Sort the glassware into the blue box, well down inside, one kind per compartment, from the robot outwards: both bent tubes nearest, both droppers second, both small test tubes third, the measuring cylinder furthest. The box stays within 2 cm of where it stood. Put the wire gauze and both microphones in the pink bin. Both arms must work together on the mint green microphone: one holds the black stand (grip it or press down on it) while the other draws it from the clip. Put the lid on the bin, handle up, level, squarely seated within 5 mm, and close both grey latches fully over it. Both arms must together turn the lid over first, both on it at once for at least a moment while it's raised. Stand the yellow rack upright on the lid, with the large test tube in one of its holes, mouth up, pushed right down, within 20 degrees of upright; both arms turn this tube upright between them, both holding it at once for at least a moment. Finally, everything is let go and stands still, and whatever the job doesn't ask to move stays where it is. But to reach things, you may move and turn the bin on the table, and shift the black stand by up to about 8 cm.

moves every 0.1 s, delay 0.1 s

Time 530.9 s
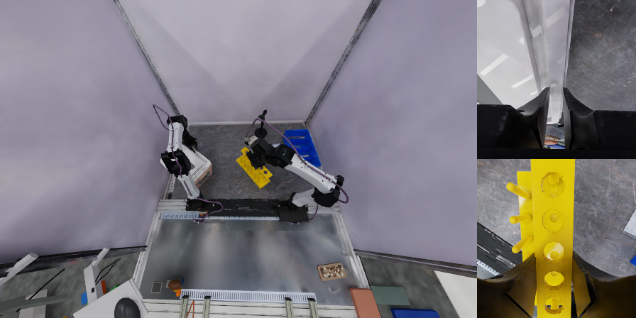C561 R514670341458576549578503562039 L414692380496600493562508578016

hold
hold
hold
hold
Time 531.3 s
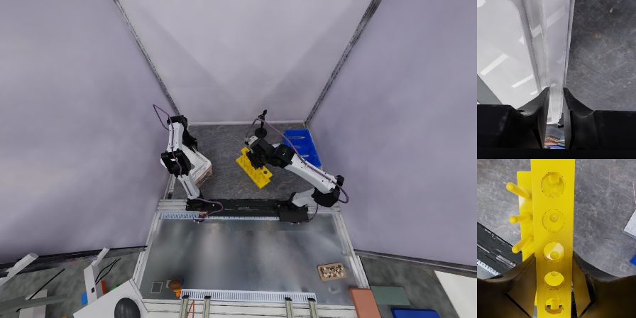C561 R514670341458576549578503562039 L414693380496600493562508578016

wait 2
L500502502499499497490
L500505503497499495490
L500507504496499494490
L501510506495499493490
L503511505496500493490
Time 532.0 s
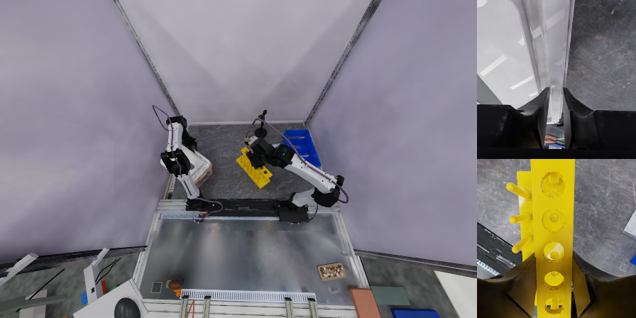C561 R514670341458576549578503562039 L413694380497600492561508578016

L504509504498500495490
L504507502499500496490
L504509502499500497490
L505509498499500497490
